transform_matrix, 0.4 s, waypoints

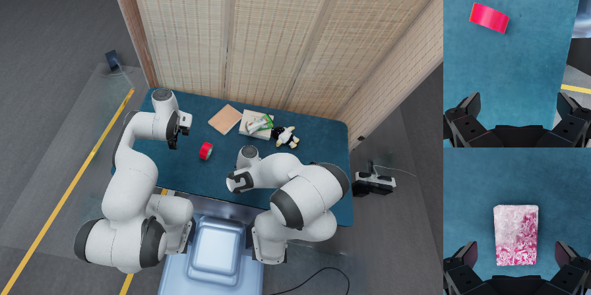R 264 -87 68, 1 0 -100, -98 -20 0, 85. L 334 253 314, 1 1 -100, -100 0 -1, 85. Camera -169 12 1244, 46 2 -89, 9 -100 2
right matrix: 0.201 -0.979 0.005 0.264 -0.979 -0.201 -0.001 -0.087 0.002 -0.005 -1.000 0.068; gripper: 0.085
left matrix: 0.000 -1.000 0.014 0.334 -1.000 0.000 0.008 0.253 -0.008 -0.014 -1.000 0.314; gripper: 0.085

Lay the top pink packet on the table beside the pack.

right matrix: 0.205 -0.979 0.006 0.264 -0.979 -0.205 -0.003 -0.086 0.004 -0.005 -1.000 0.049; gripper: 0.074
